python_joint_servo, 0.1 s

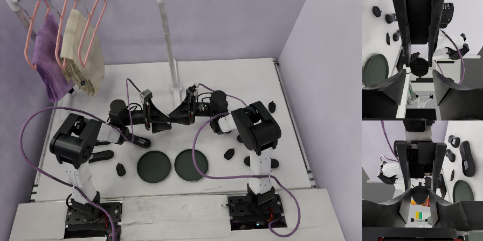R joints 20 117 50 68 -65 91, 320 -5 167, 7 100 1, 1 1 -100, 33. L joints -21 112 44 68 65 -90, 295 13 167, 6 -100 1, 0 1 100, 55. Camera -166 -26 967, 50 -1 -86, -5 -100 -1
right.servo_j([0.350, 2.039, 0.879, 1.178, -1.142, 1.584])
right.gripper.move(0.033)
left.servo_j([-0.359, 1.961, 0.773, 1.187, 1.142, -1.571])
left.gripper.move(0.055)

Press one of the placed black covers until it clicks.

right.servo_j([0.345, 2.035, 0.872, 1.181, -1.146, 1.585])
right.gripper.move(0.023)
left.gripper.move(0.056)
